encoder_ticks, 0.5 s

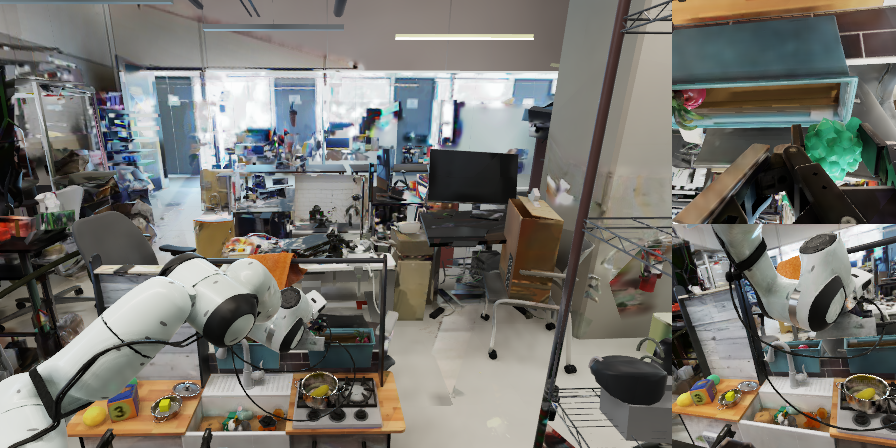R joints -50 55 25 -94 -13 185 -25, 736 -363 353, 66 -12 -74, 10 99 -8, 45. Camera -423 -478 1099, 96 2 -28, 3 -100 0
1480,2670,2329,974,1899,4156,1762,45

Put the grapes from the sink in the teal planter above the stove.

1537,2824,2333,1254,1897,4041,1737,5
